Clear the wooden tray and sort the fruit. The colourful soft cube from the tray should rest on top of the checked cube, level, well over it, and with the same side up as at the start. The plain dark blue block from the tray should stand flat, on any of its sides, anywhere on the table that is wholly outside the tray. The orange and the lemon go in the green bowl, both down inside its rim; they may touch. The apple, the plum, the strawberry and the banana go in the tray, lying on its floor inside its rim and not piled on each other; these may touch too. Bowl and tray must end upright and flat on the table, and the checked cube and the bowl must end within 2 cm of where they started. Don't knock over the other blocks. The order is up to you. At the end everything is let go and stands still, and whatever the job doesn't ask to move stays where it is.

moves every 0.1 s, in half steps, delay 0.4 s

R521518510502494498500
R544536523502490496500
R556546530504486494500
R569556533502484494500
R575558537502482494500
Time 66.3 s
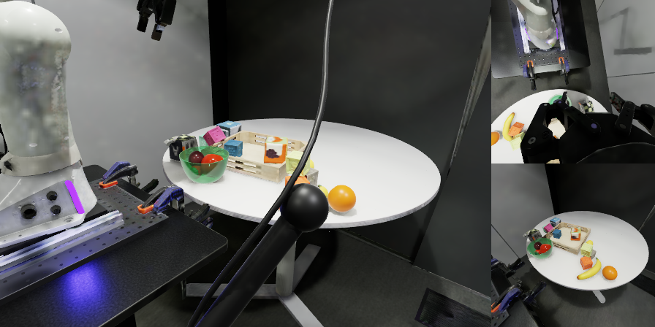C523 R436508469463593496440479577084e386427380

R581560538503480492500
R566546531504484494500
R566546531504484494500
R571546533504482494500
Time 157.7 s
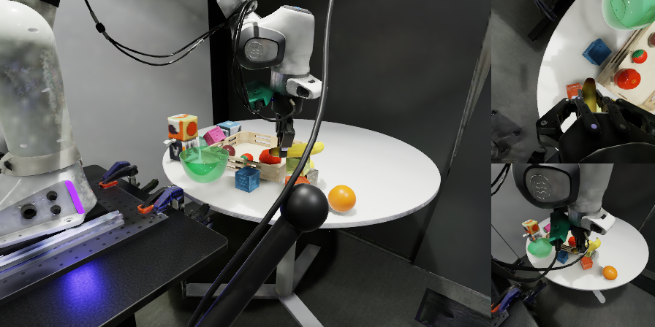C523 R523579453496599515495485599028e440437419

R498508574498520494490
R500510578498522494490
R499510590498524494490
R505512574498518494490
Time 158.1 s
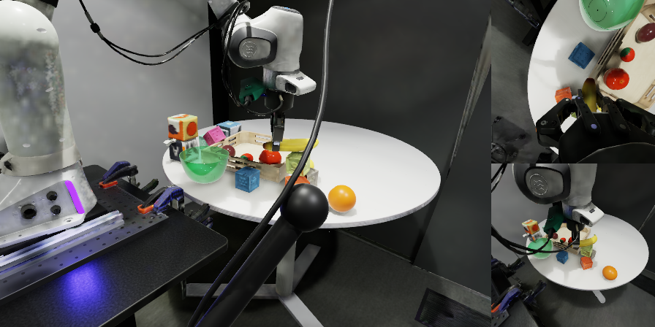C523 R519579463498599515504485599028e438437423

R506514580498520494490
R508516584498522494490
R507516596498524494490
R510516577498518494490
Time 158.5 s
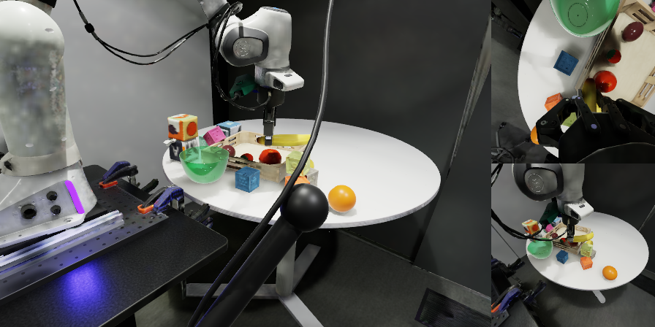C523 R515578474499599515514485598028e436438426

R510516581498518494490
R508516584498522494490
R507516596498524494490
R510516579498518494490
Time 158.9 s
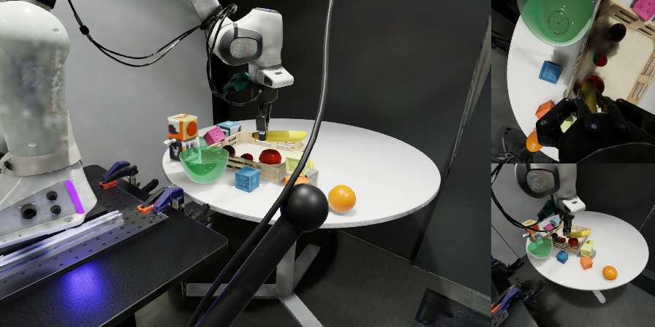C523 R512578485501599515523486596028e434439430

R506518584498520494490
R507520588498524496490
R503520598498528496490
R508520580498520496490
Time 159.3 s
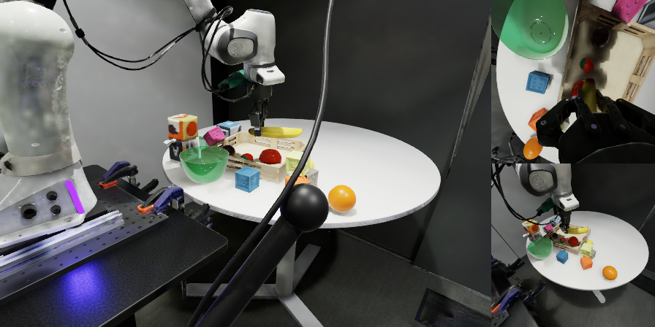C523 R510578496502599514531486594028e433441435

R504532580496522496490
R504544580496524498490
R503548574496524498490
R505568570496516498490
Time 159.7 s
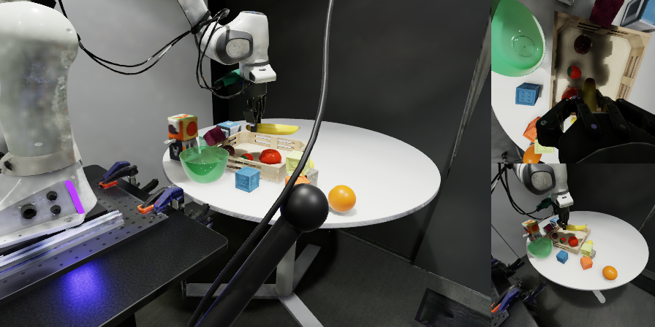C523 R507579507504599514541485590028e432443440

R505586562498510498490
R508596556498506496490
R512584547
R511580541
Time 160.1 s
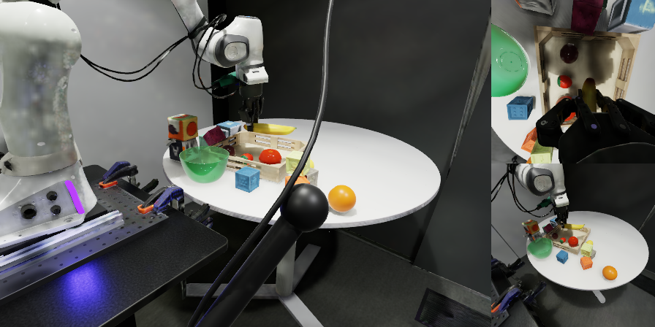C523 R505582516505599513550486585028e431448446

R511572537
R510564531
R510558529
R510552527
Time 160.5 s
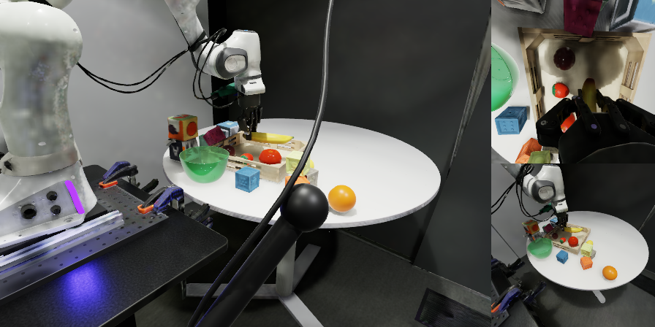C523 R504592520506599510551488585028e432455452

R510546527
R508544525
R508542523
R508540523
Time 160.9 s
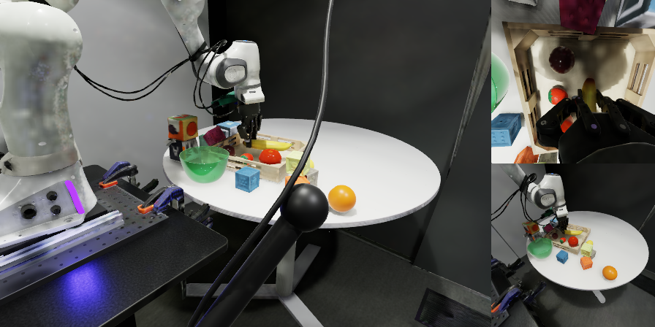C523 R505599521507599510552488585028e434459456

R508540521
R510536521506502500490
R510530521506502500490
R510526521
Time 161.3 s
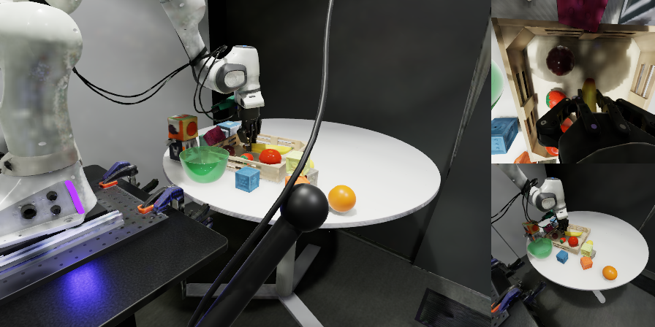C523 R505602522507599509552488585028e434462457

R508522521
R508520521
R506520522
R507518516
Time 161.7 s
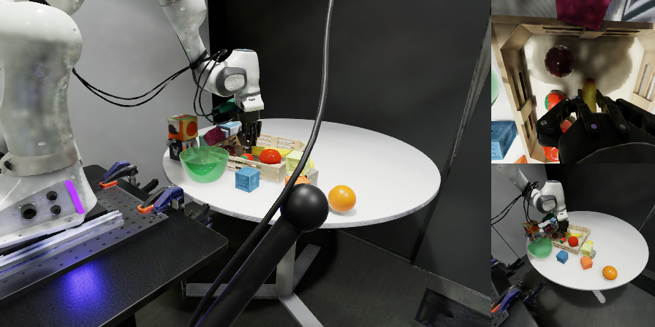C523 R505605522507599509552488585028e435464458

R505516510
R504508506
hold
hold
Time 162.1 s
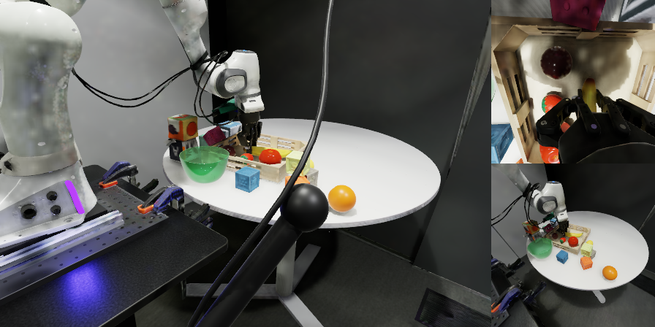C523 R505606524507599511553487584028e436465458

R498494500
R496496498
R496496496
R496498496
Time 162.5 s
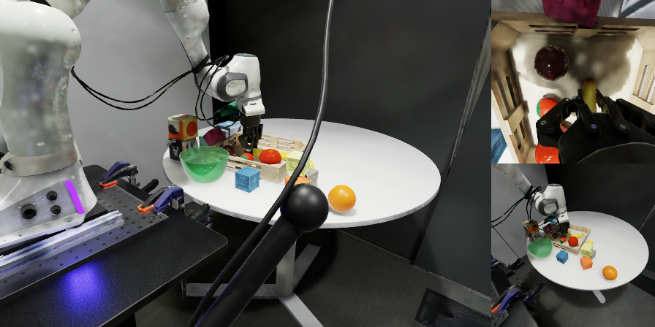C523 R506608525508599512553486584027e437467459

R496498496
R496498496
R496498496
R496498496
R496498496
R496498496
R496498496
R496496496
R496496496
R498496498
R498496498
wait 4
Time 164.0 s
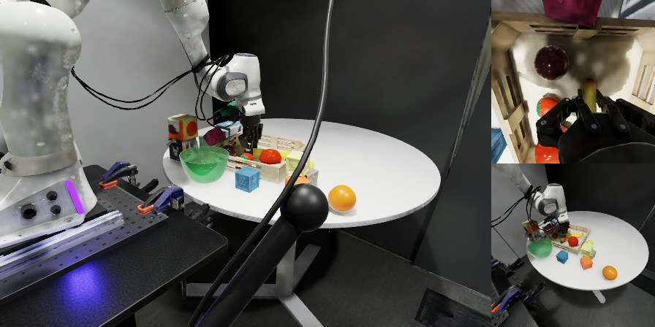C523 R506607525508599512553486584027e437467459

hold
R500500500500500500527
R500500500500500500527
R500500500500500500527
R500498500500500500518
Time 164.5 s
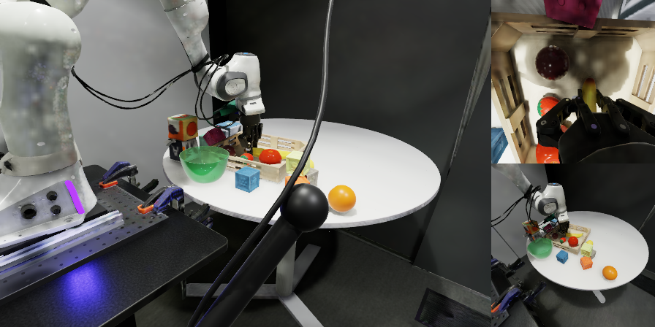C523 R506607525507599512553486584027e437466459

R500472500500500500509
R500446500
R509408483
R518378467
